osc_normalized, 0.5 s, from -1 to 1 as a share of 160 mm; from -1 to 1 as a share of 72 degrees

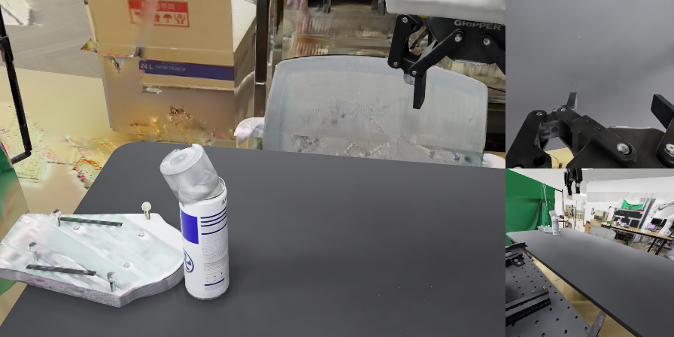R 447 134 321, 12 -8 -99, 24 97 -5, 84. Camera -153 218 617, 82 18 -54, 22 -98 0

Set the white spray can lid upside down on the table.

[0.019, 0.064, -0.050, 0.022, 0.040, 0.098, -1.00]
